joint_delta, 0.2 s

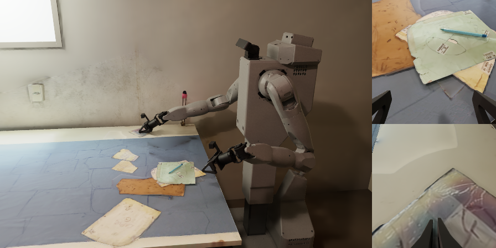R joints -21 -46 28 74 -59 -22 -16, 742 -481 14, 83 -12 -54, -15 -99 0, 6. L joints -27 0 27 -134 -19 38 64, 382 295 112, 73 -41 -54, -49 -87 0, 90. Torso joints -336. Base. Head 0 60. Camera 646 1763 884, -10 -93 -34, -99 11 0

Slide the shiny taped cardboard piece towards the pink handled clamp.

R521501494517497505480501 L500500500500500500500501 B500500500
